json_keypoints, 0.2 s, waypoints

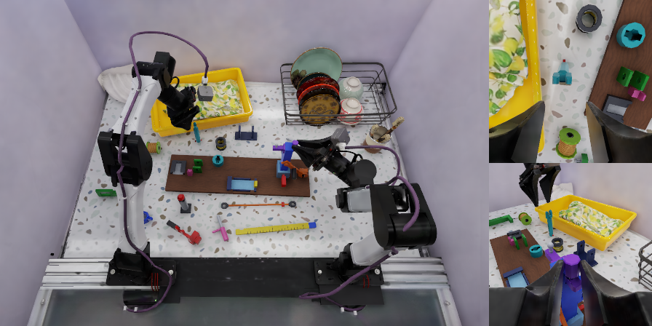R 331 -155 201, 58 79 20, 81 -59 0, 17. L 464 191 138, 11 -49 -87, -97 -24 1, 46. Camera -159 8 966, 49 -1 -87, 0 -100 1
{"right": {"points": [261.6, -250.0, 176.9, 316.1, -144.2, 200.9, 346.3, -166.3, 200.8]}, "left": {"points": [450.9, 249.7, 242.4, 432.3, 183.6, 138.6, 496.7, 199.3, 138.2]}}

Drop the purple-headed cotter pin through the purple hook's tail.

{"right": {"points": [262.2, -249.8, 175.6, 311.0, -139.6, 199.7, 353.5, -171.1, 199.9]}, "left": {"points": [450.9, 249.9, 241.9, 432.2, 183.8, 138.1, 496.7, 199.2, 137.8]}}
